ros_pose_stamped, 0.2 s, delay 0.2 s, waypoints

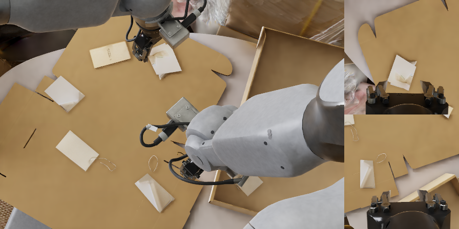R 330 -182 105, 2 4 -100, 91 -42 0, 58. L 549 -4 64, 4 -3 -100, -88 47 -5, 72. Camera 147 -187 1118, 25 9 -96, 35 -94 0
right_pose: {position: {x: 0.3299, y: -0.1820, z: 0.1053}, orientation: {x: -0.842, y: -0.540, z: -0.021, w: 0.011}}
right_gripper: {position: 0.0579}
left_pose: {position: {x: 0.5489, y: -0.0037, z: 0.0643}, orientation: {x: -0.512, y: 0.859, z: -0.024, w: 0.008}}
left_gripper: {position: 0.0718}

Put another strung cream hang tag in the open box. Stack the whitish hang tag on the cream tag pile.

right_pose: {position: {x: 0.3138, y: -0.1169, z: 0.0974}, orientation: {x: -0.836, y: -0.547, z: -0.027, w: 0.019}}
right_gripper: {position: 0.0645}
left_pose: {position: {x: 0.5420, y: 0.0159, z: 0.0769}, orientation: {x: -0.612, y: 0.791, z: -0.018, w: 0.001}}
left_gripper: {position: 0.0723}
